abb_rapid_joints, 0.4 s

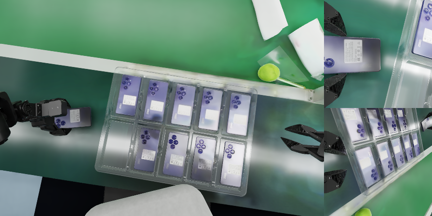R joints 34 -46 -34 -99 -12 2 79, 294 -427 135, 31 63 -71, 90 -44 -1, 29. L joints -99 77 -142 -106 31 14 -31, 321 345 21, 5 -33 -94, -99 -15 0, 76. Camera 216 -13 1011, 16 1 -99, 6 -100 0
T_ROB_R: MoveAbsJ [34.0,-46.2,-34.4,-99.0,-12.1,2.2,79.2], vmax, fine, tool0;
T_ROB_R: g_MoveTo 29.5;
T_ROB_L: MoveAbsJ [-98.9,76.9,-141.9,-105.7,31.2,13.8,-30.8], vmax, fine, tool0;
T_ROB_L: g_MoveTo 76.5;

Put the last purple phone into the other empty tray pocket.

T_ROB_R: g_MoveTo 29.7;
T_ROB_L: MoveAbsJ [-103.6,81.4,-141.4,-110.5,28.8,17.7,-35.0], vmax, fine, tool0;
T_ROB_L: g_MoveTo 60.4;
